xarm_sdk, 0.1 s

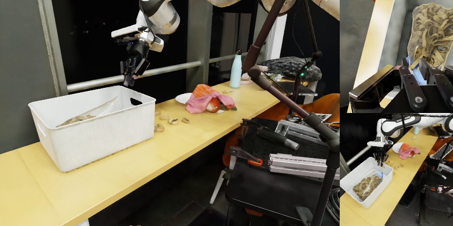R 752 148 222, -6 62 -78, 97 -15 -19, 26. Camera 231 794 430, 44 -82 -38, -88 -47 0
arm.set_servo_cartesian([751.9, 148.0, 222.4, -166.5, -36.4, 73.3])
arm.set_gripper_position(252)

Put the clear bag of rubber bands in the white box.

arm.set_servo_cartesian([753.3, 147.7, 222.5, -167.1, -36.6, 73.4])
arm.set_gripper_position(253)
